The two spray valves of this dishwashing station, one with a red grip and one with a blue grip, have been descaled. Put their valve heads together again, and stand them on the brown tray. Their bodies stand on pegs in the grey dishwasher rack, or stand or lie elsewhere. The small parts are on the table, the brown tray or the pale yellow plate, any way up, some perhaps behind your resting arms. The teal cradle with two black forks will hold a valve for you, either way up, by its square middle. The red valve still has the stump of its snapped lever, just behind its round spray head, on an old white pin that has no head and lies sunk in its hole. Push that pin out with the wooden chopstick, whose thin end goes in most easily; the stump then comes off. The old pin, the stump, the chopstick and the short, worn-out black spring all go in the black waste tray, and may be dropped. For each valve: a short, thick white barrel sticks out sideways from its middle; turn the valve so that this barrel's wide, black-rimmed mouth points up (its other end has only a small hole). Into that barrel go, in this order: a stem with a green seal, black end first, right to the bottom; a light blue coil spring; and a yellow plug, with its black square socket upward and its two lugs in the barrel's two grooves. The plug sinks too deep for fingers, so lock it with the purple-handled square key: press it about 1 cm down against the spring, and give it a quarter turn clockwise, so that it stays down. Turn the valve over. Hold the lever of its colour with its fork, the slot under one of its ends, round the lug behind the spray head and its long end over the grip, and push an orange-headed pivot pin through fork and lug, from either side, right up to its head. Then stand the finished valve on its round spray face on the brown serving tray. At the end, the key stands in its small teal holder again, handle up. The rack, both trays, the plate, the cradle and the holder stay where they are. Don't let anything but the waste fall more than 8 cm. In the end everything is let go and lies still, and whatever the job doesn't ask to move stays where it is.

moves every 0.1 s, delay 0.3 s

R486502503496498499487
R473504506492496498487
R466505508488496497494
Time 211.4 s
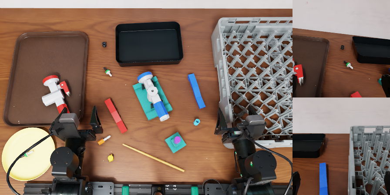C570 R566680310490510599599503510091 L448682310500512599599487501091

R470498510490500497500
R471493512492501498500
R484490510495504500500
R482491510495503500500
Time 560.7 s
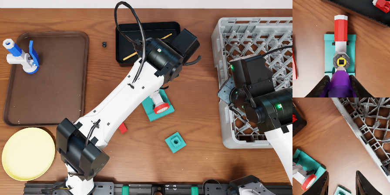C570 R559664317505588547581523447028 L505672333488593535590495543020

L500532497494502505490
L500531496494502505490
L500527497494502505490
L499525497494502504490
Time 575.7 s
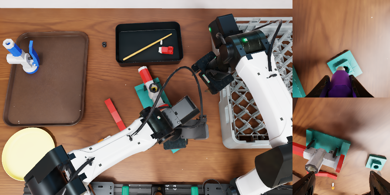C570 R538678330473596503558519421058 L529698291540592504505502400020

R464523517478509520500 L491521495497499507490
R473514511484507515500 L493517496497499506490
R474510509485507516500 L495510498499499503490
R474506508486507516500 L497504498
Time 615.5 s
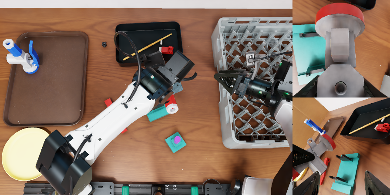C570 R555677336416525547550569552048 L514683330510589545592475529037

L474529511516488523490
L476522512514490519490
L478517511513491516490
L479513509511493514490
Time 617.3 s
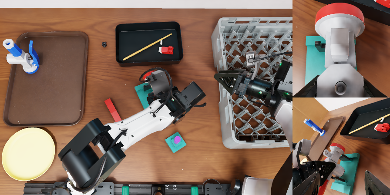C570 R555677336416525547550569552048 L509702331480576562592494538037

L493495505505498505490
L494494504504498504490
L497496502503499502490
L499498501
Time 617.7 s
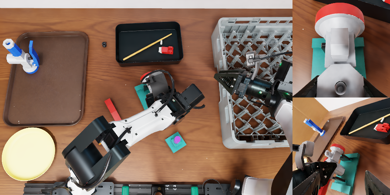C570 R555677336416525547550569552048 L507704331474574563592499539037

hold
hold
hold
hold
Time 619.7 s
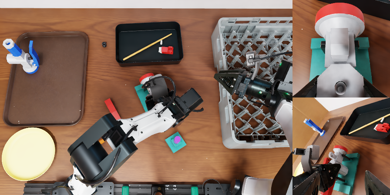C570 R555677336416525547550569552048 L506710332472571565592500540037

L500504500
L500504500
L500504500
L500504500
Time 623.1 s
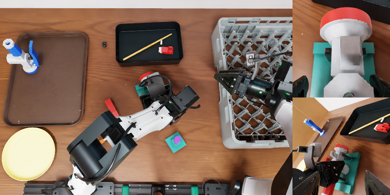C570 R555677336416526547550569552048 L504711334471570565592500540065

L522465487505499493500
L509461495507496491500
L495458500507492492500
L490455501507491492500
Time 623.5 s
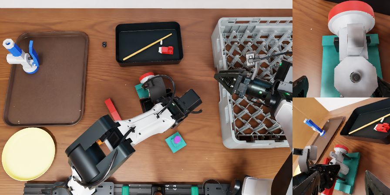C570 R555677336416526547550569552048 L505706328470571563592505538065

R492499496499500498506 L482460505507490492500
R484498492499501497506 L473466508507489492500
R478497488499501495500 L465470507506488494500
R469501484498501493500 L459477503505488496500
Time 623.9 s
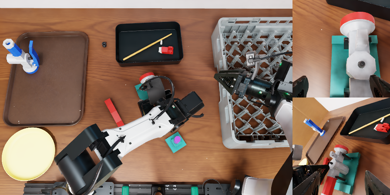C570 R555677336416526548551569552050 L501697325469572563590502543065

R464505485498503491500 L457483501503488498500
R462508486498504489500 L456485501503489499500
R463512487498506488500 L458483502503489498500
R465516488498507487500 L458481502503489497500
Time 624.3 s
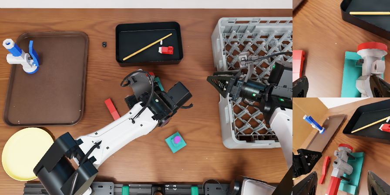C570 R545674331417530547555563556053 L489689327465571561585496553065

R467518489498508487500 L460481503503490497500
R469520491499509487500 L460482502503490497500
R470521492500509486500 L461483502502491498500
R472523493500510486500 L461484501501491498500
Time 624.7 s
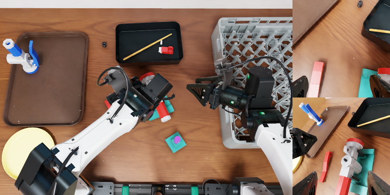C570 R532674326420538547560555557053 L476685328460570559578492562065

R473523494501510486500 L461484501501492498500
R473523496502510486500 L461484501501492498500
R473524497502510486500 L461485500500492499500
R473529498502510486500 L476490500500496499500
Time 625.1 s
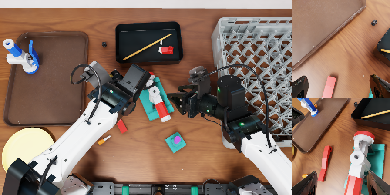C570 R518678321426548548568546558053 L462679329455570556570488571065

R472528499503511487500 L490494501
R471525500503510488500 L500496501
R483516504503510491500 L500497501
R483513505504510492500 L500497502
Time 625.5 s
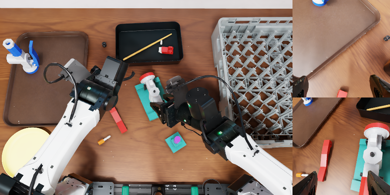C570 R504686315435556551574533558053 L451675328452571552563487576065

R477513503505509492500 L500497502
R470519498505508491500 L500497502
R471524498505508490500 L500497502
R472525498506509490500 L500497502
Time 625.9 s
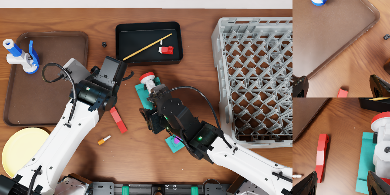C570 R498692313443562554579525555053 L451675328452571552564488576065

R473523499506509491500 L500497501
R473524499506509492500 L501497501
R474523499506508493500 L501498501
R476522499506508494500 L501498502
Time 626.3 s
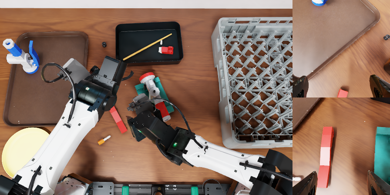C570 R487700309451566557583514555053 L451675328452571552564488576065

R485515501505507496500 L501498501
R488513504504506498500 L501498501
R488512506504504499500 L501498501
R487515505503503499500 L501498501
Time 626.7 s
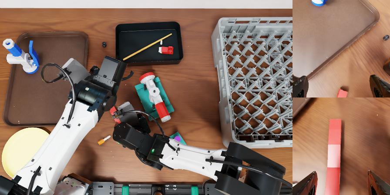C570 R478709307460568561585504552053 L451675328452571552564487576065

R489515503502502498500 L501498501
R491512504 L501498501
R492509505 L501498501
R493509506
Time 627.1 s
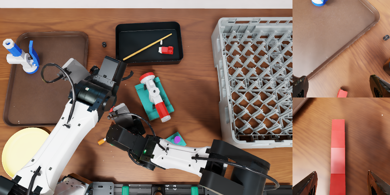C570 R475713308462568563586502550053 L451675328452571552564487576065

R495510507
R495511508501501499500
R496510506
R497508505
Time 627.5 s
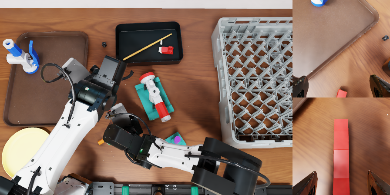C570 R473714309461567563586502550053 L451674329452571552564487576065

R498506504
R498506504
R498506504
R498506503
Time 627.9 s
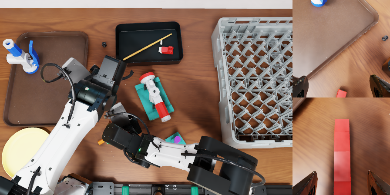C570 R473715310462567563587502550053 L451674329452571552564487576065

R499505502
R500503502
hold
hold
hold
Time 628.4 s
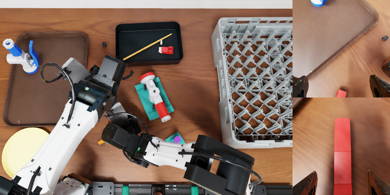C570 R472717310462568563586502550053 L451674329452571552564487576065

hold
R499504506
R496508510
R498508508
R497508506
R496507505
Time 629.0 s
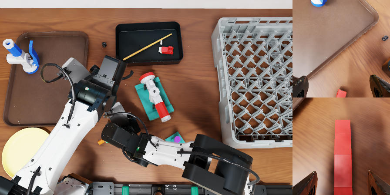C570 R471718312462567564587502550053 L451674329452571552564487576065

R495507506
R497506503
R496506502
R495505502
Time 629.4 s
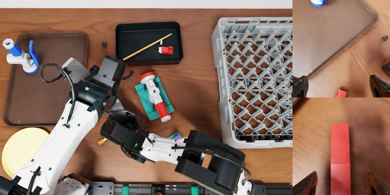C570 R470720315463566565587501549053 L451674329452571552564487576065

R495507503
R496507503
R496506502
R496504499
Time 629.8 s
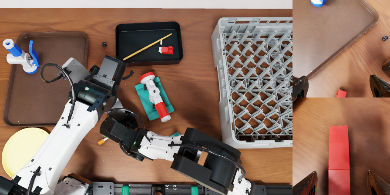C570 R470721317463566565587500549053 L451674329452571552564487576065

R497503498
R497502497
R497502497
R498502497
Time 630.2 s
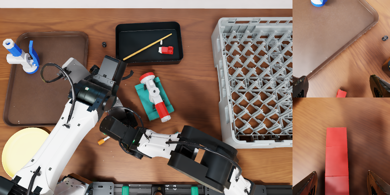C570 R469723318464566565587500548053 L451674329452571552564487576065

R498502497
R498502497
R499502498
hold
hold
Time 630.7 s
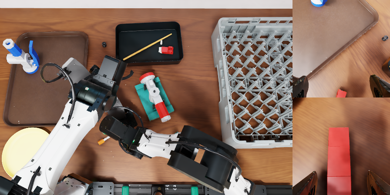C570 R469723318463567565587501549053 L451674329452571552564487576065

hold
R500500500501500500491
R501500500501500500491
R501501500501500499482
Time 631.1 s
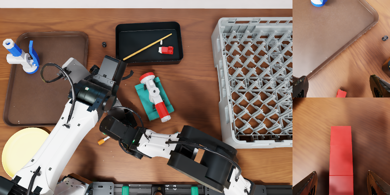C570 R468723317462567564587501550053 L451674329452571552564487576065

R502501499500500499482
R502501499500501499482
R502501499500501499482
R502501499500501499484
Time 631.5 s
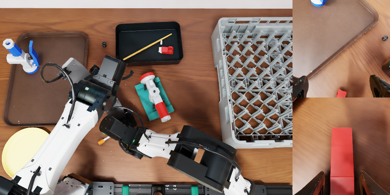C570 R468723318462567564586502550033 L451674329452571552564487576065

R502501499500501499491
R502501500500501499491
R502501500500501500491
hold
